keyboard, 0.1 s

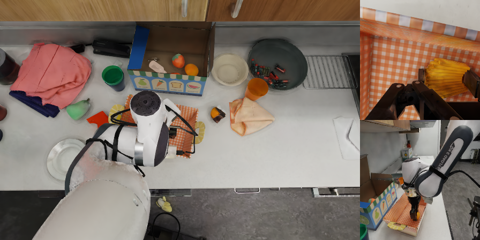R -78 780 178, 0 100 -1, -100 0 4, 59. Camera 795, 0 95 30, 100 -1 0

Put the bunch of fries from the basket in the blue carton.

> r14 w2 e1 x41
